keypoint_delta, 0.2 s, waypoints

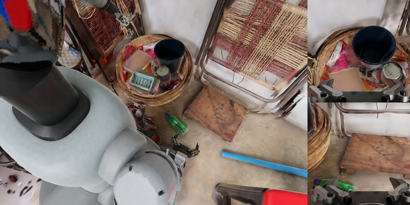R 168 863 295, 40 55 74, 88 0 -48, 97. L -132 585 797, 43 84 33, 61 0 -79, 97. Camera 1122, 0 86 50, 100 0 0

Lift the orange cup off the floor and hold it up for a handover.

R496501505498506496498507496 L502499497503497491508504495
